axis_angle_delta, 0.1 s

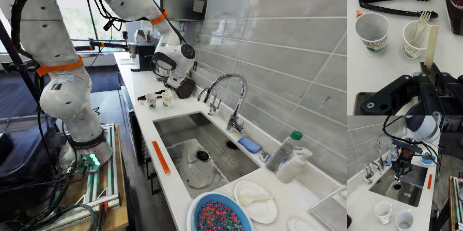R 465 241 403, 7 67 -74, 99 4 12, 10. Camera 159 -518 746, 33 75 -57, 93 -37 5

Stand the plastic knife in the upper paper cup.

position: 0.9 4.5 0.2; rotation: 0.64 0.46 -0.61 6.2; gripper: 0.0
